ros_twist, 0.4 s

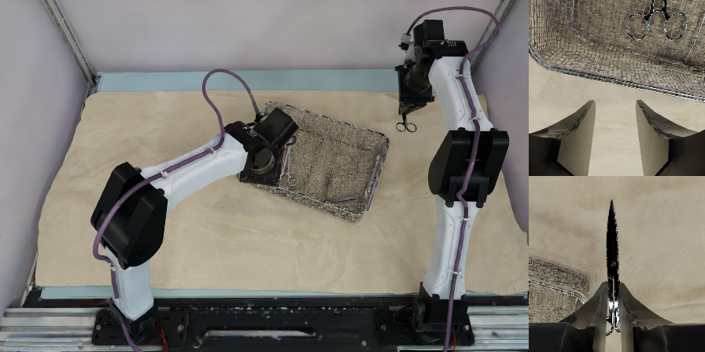R 511 -317 127, 41 -1 -91, 0 -100 1, 9. L 318 43 97, 44 -6 -90, -16 -99 -2, 36. Camera -174 27 934, 52 1 -86, 0 -100 -1

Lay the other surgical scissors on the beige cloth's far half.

right_twist: {linear: {x: 0.018, y: -0.047, z: -0.100}, angular: {x: 0.00, y: 0.10, z: -0.03}}
right_gripper: {position: 0.000}
left_twist: {linear: {x: 0.024, y: -0.144, z: -0.003}, angular: {x: -0.02, y: -0.08, z: -0.07}}
left_gripper: {position: 0.038}
